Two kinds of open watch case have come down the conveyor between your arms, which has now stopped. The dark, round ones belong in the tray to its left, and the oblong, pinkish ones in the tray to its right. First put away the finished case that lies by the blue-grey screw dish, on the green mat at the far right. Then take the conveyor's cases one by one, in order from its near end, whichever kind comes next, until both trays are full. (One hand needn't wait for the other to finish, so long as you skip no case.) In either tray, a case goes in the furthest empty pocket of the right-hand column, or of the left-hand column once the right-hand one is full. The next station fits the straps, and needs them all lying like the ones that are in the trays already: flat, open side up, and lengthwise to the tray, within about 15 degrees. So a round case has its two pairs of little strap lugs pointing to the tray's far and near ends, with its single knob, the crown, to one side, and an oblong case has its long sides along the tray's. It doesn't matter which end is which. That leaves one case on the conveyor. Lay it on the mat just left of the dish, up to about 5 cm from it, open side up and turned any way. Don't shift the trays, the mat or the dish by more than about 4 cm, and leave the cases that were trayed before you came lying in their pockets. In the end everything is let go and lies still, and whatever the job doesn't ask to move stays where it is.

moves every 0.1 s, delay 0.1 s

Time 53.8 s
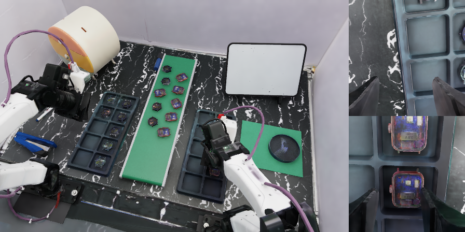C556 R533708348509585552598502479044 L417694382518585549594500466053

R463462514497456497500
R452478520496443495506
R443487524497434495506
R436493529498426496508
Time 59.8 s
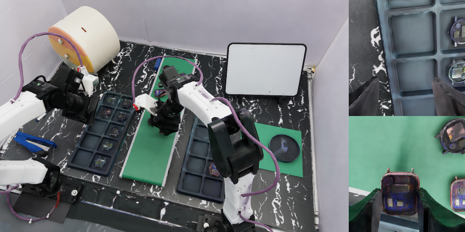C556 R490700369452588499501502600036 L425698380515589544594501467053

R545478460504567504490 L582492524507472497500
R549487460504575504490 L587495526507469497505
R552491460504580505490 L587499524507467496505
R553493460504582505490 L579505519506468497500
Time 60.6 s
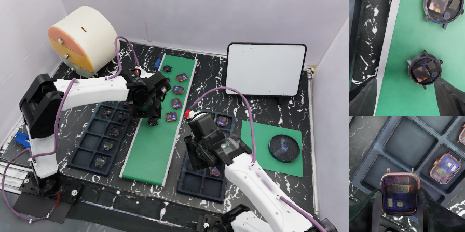C556 R520694338485587547596502528036 L475706388497588547600500505058

R541532470500552499490 L506496503503490501500
R529540483500536498490 L497493501503494502500
R518542494501523497490 L496491502503496502500
R511534502503514498490 L498491502503497502500
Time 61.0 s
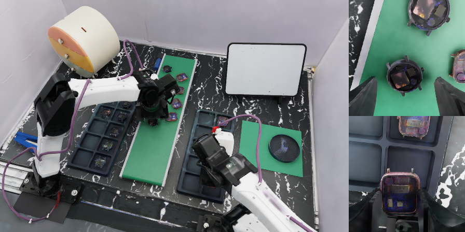C556 R530703327507589545599500485036 L479708389493588546599500514058

R505526508506508499490 L499491502503498501500
R501513512508506500490 L500492502503499501500
R500506512508504500490 L499496501
R500501512507504500490 L499498500
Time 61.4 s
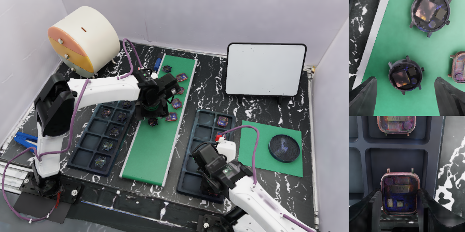C556 R532711326511590543598499478036 L479706389491587548599501516058

R502500510507503500490
R503500509506503499490
R503500508506503499490
R503501506504503499490
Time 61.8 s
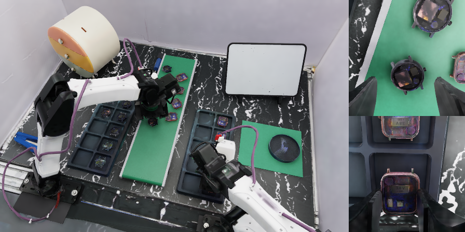C556 R531711327511589544597500477036 L478706389490587548599502516058

R502501504503502499490
R501500503
hold
hold
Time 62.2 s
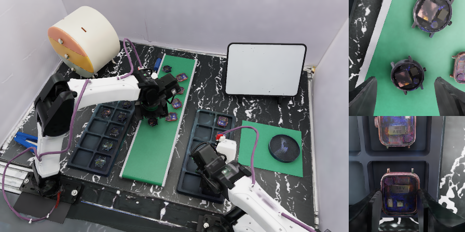C556 R532712328513587547597499475036 L478706389490587548599502516058

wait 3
R498506497499498500490 L502505499
R496511496499496500490 L502510498
R496510497499496500490 L502514498
R497506499 L501520497
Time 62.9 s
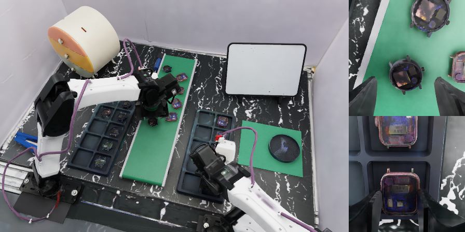C556 R532713328513587547597499476036 L479706389491587549599501516058

R497501502 L498521497
R497500501 L497520497
L497516497
L497515497
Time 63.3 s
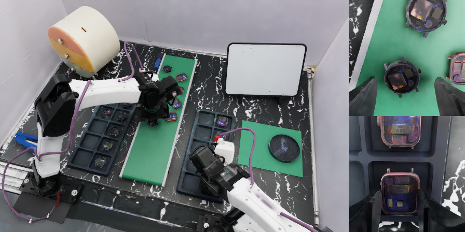C556 R531714328512587548597499477036 L480708389493587550599500515058

R499506499 L496515497
R499511499 L495514497
R500513499 L495514497498500502500
R499510501 L495514497498500503500
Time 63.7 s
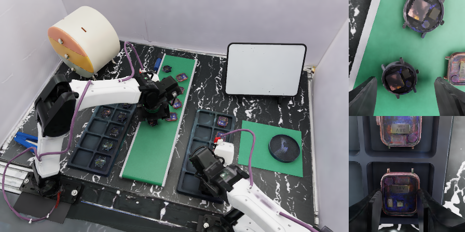C556 R531716327512587547598499478036 L480708389493586550599499515058

R498505502 L495513497498500503500
R497502502 L498508499
R498500502 L498504499
hold
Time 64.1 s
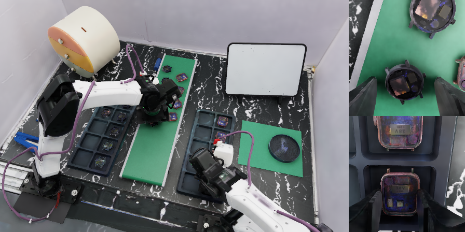C556 R531718328511587548598499478036 L479711388491587549599501515058

hold
hold
hold
R500501499500500500514 L500499500500500499465
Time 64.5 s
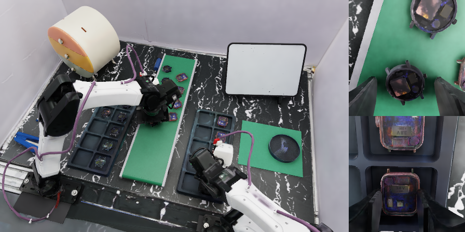C556 R531718328511587548598500478036 L479712388491587549599502515058

R500501499500500500509 L500499500500500499465
R500500499500500500507 L500499500500500500474
L499499499500500500488
L499499499500500500488
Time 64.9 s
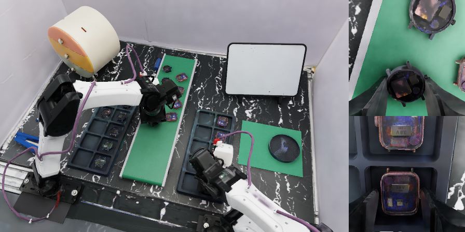C556 R531718328511587548598500478044 L479712388491587549599501515036

L499499499500500500488
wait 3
R499482502501500501500
R497463504503500503500
R492447514503492502500 L501482500501500498490
R486438524504484503500 L503464502502500496490
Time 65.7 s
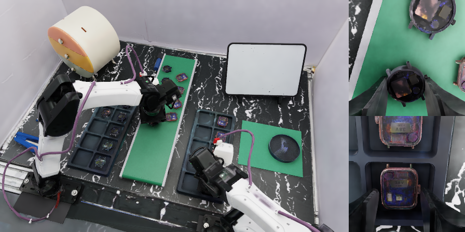C556 R530714328511587548598500479044 L479712388491587549599501515036

R479448537501468500500 L490455501502506497490
R474458546499456497500 L479448503503512496490
R464474560499442495506 L458450503503522495490
R453479573501431498506 L438461503503530498490
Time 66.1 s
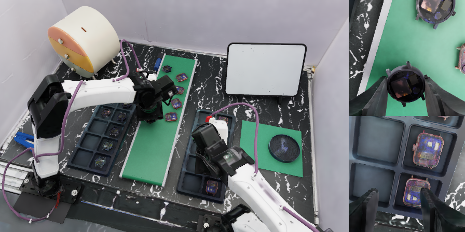C556 R525698339498586550600501502044 L475703387495587550599500510036

R446482584505423501507 L425479505503538500490
R442481589507418504500 L426489507504544499490
R442486589508417506505 L432506507504548499490
R444494584507417506500 L438517508504549499490
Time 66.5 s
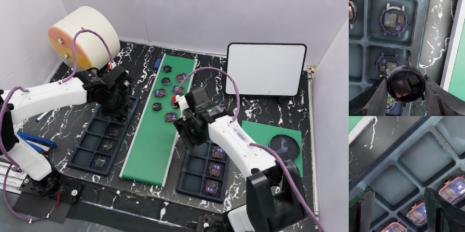C556 R512698362473590533578500562052 L447698385507588547599501484036

R453505569504423505500 L455527509504545498490
R460512556501428505500 L467531509504541498490
R471514537499441505500 L490525511505532496490
R480513524497452505500 L504517512506523496490
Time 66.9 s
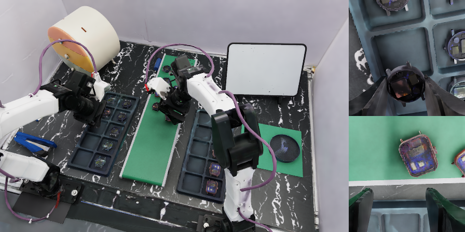C556 R497702388456590509519499598055 L425710383518591538589501455036

R491505505497468505500 L514504515507516495490
R497497496497481505500 L514497517507510495490
R500491490497490505500 L512496515505507495490
R500488493498495506500 L510496512504505496490
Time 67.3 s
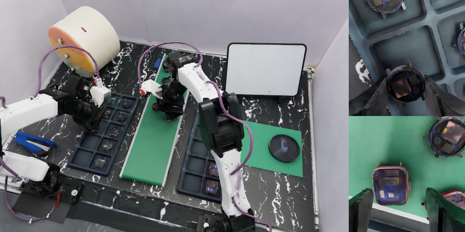C556 R494707393456590494488501599055 L425713383524590537583501444036

R499488498499497506500 L510496511504504496490
R498488499499499506500 L509497510503504497490
R498488501499500505500 L508497509503503497490
R499491500499500504500 L506497507502502498490
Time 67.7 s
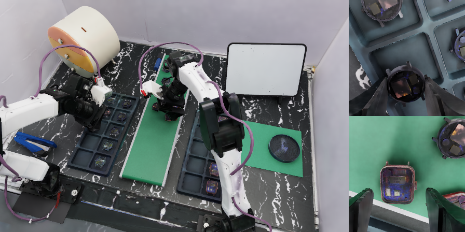C556 R494706392455589491484502599055 L426713384526589538581500442036

R499495499 L504495506502501498490
R499499498 L503495504
L501496503
L501496503
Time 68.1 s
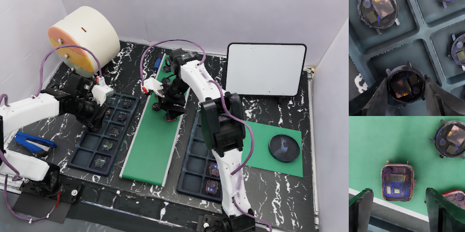C556 R493704392452587490484502599055 L427713385529588538580499440036

L501496503
L500497503
L500498501
hold
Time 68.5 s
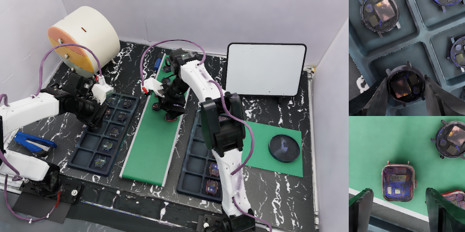C556 R493704392451587490484502599055 L428712386530587539580500440036

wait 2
R503502499 L498504499
R505504498 L497507498
R505508498 L498507498
R505511497 L498507498
R504513500 L497507497
R503514502 L497508496
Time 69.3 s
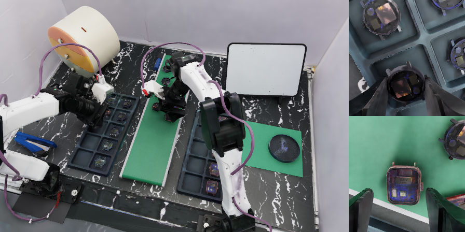C556 R494707390452587488484505599055 L428712387530587540580500440036

R503512503503501500500 L496508495
R502508504503501500500 L496508495
R502504505503501500500 L496512495
R502500505503501500500 L498514497
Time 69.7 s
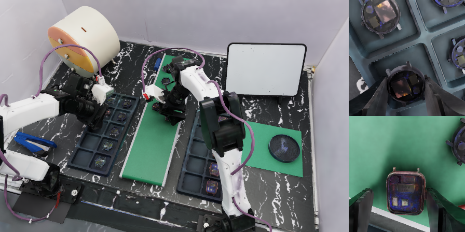C556 R494711390452587488484505599055 L428713386530587539580500440036

R503499504 L499514499
R503499502 L500511501
R503499501 L501505503
R503499501 L501501503
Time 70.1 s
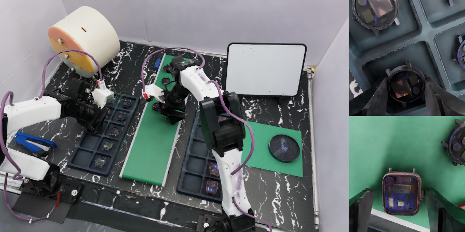C556 R494711391452587489484504599055 L427718385529588538580499440036

R503499501 L501500502
R503498501
R503498501
R503498501
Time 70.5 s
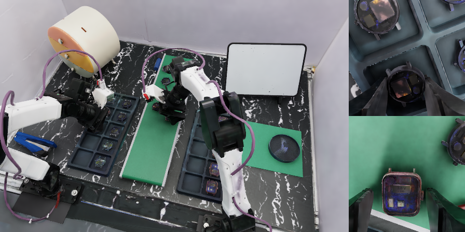C556 R494711391452587489484503599055 L427718386529587539580500440036

R502498501
R500498500
R499498500
R499498500
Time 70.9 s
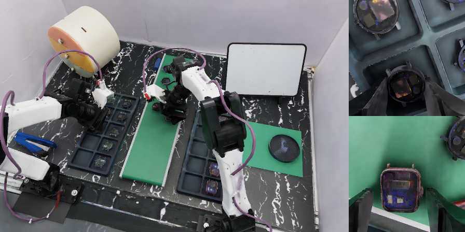C556 R495712391452587490485503599055 L427718386529587539580500440036

R499498500
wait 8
R498499501
R498499501
hold
hold
hold
hold
hold
R499500499500499500468
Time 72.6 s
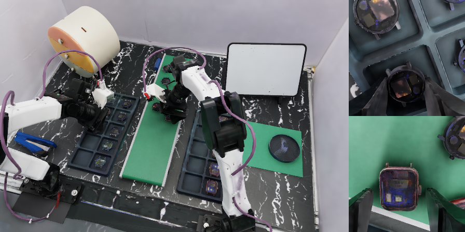C556 R495711391452587491485502599055 L427718386529587539580500440036

R500500499500499500468
R500500499500500500477
R500500500500500500488
R500500500500499500488
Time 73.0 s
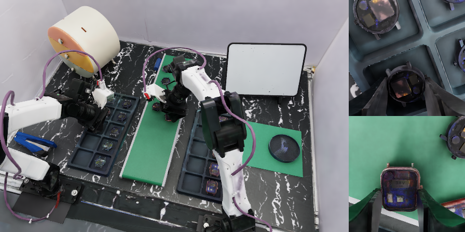C556 R495711391452587490485503599036 L427718386529587539580500440036

R500500500500499500488
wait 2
L500499500500500500514
L500499500500500500509
L500499500500500500507
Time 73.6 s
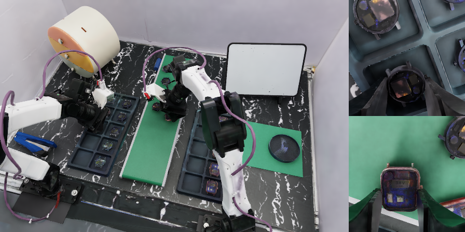C556 R495711391452587491485503599036 L427718386529587539580500440037

hold
hold
hold
hold
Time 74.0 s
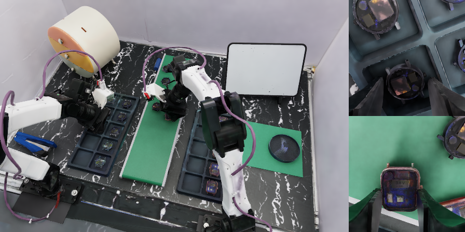C556 R495710392452587491485502599036 L427718386529587539580499440045

R499483502502500501490
R499465503504500502490
R503457504504509502490 L501480503502500499500
R509455501503517502490 L502461506504500499500
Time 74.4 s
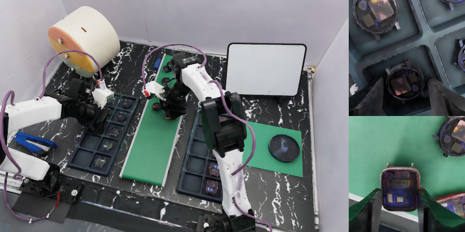C556 R494707393452587492485500599036 L427718386529588538580499440045

R519461499501533501490 L513446510504499498500
R529469501498546501490 L524439514504498498500
R540484506497560501490 L540451514
R545493513498569502490 L552465511497496501500
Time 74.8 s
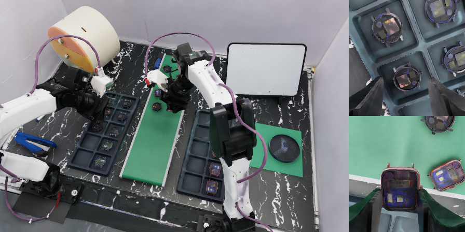C556 R498694391450587506509498600036 L432702390532583545580501440045

R548500517499577503490 L563482515494493502508
R549500520501581503490 L568491520494490502508
R549501523503583503490 L572501525496488502510
R551503523504583503490 L573509528497488501505
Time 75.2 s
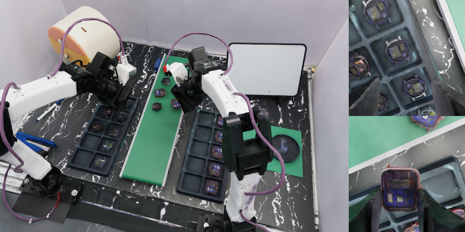C556 R509694391462588528561501580036 L450695394533585542579500438052

R550516520504579503490 L570517527498488502500
R549528516504574502490 L565523525498489502500
R543539512503563501490 L552523521499490502500
R537543511504552500490 L541522516499491502500
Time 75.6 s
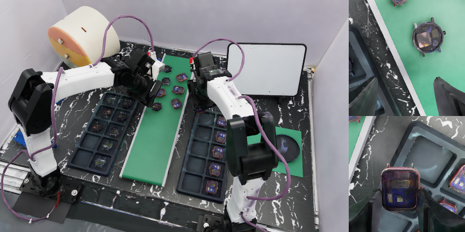C556 R521697394489589545597501522036 L473700402529587541582499443056

R526541511504536499490 L523513510500492502500
R519541509502524498490 L511506506500494501500
R514532508502515498490 L504501503501495501500
R512521508502511498490 L502499503501497501500
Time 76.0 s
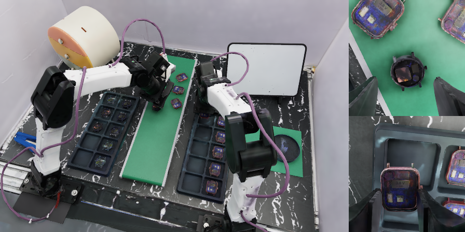C556 R528707394506589545599501485036 L483706405526588540585499448056

R511514507503508498490 L502498503501497501500
R511512507502507497490 L503498503
R511513506502507497490 L503499502
R511513505501507497490 L502502500
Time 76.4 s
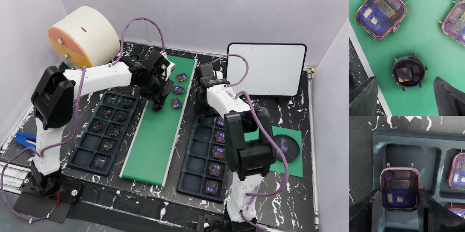C556 R528708395507588546598502482036 L483705406525587542586500449056

R510513503501506498490 L500505498
R508510501500504498490 L499503499
R504505501
R501499502
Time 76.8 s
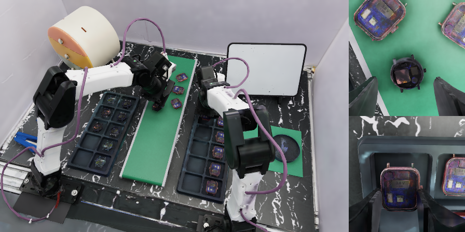C556 R530712395511588546597500477036 L484706406524588542587501450056

R499498501
R498498500
R498498500
R498498500
R498498500
R498498500
R499498500
R499498500
R499498500
R499499500
R499499500
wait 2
R499498500
R498498500
R497503499 L501505499
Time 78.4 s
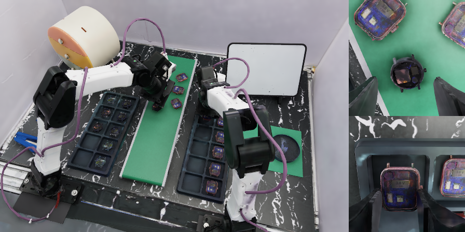C556 R531712396512588546597499476036 L483706406523588542587501450056

R496507498 L500510499
R496507498 L500515498
R498507498 L499520498
R499507498 L499520497
R499507498 L500517499
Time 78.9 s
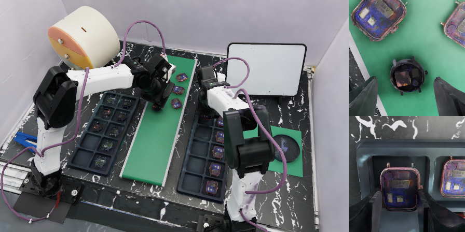C556 R531712396512588547597499476036 L483708406523588542587501450056

R499507497 L501512500
R499505498 L501510500
R499509499 L500510499
R499512500 L499511498
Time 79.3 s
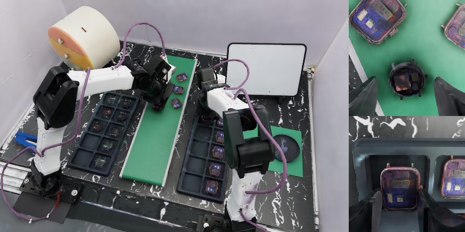C556 R531713395512588547597499476036 L484709406524587543587500450056

R499514500 L499511498
R499514499 L499510498
R499509500 L499507498
R499504501 L500503499
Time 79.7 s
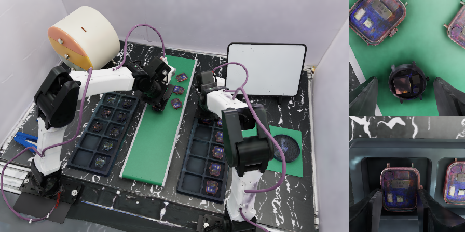C556 R531716395512588546597499476036 L483711406524587542587501450056

R499501502
hold
hold
hold
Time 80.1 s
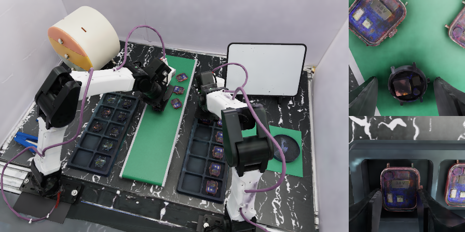C556 R531717395512588547597499476036 L483712406523588542587501450056

L500499499500500500467
L500499499500501500467
L500499499500501500475
L499499500500500500488
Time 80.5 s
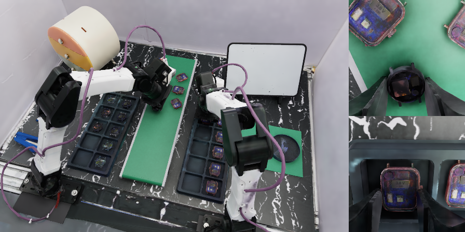C556 R531718395512588546597499476036 L483712406524588542587500450036

L499499499500500500488
L499499499500500500488
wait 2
R500499501500500500514
R500499501500500500509
R500499501500500500507
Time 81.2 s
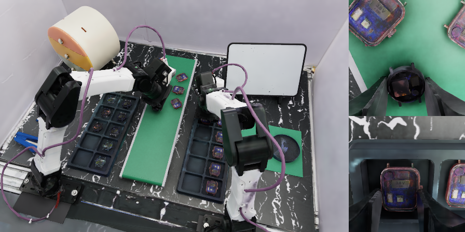C556 R531718395512588546597499476036 L483712406524588542587500450036

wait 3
R501501498
L501481501501500498490
L503462503503500497490
R500478502502500500500 L491454496503500497490
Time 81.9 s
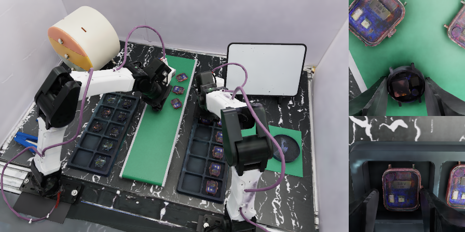C556 R531717395512588547597499476044 L483712405524588542587501450036

R499456505504500501500 L481445491504499496490
R482447513504489501500 L462446481504499495490
R466445519504478501500 L444456471503498496490
R443458524502461500513 L428475461
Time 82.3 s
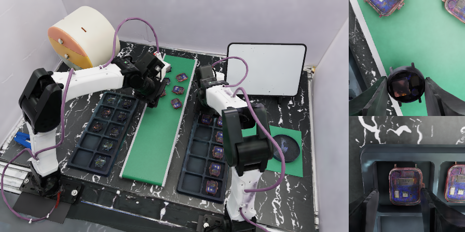C556 R529710399511587548598500478044 L477700400526586544587499450036

R427476526499448499513 L419487460501497500490
R428502523495447497509 L417496459
R437522517492450496500 L418500458502498499490
R463523504492465496500 L425512461501499499490
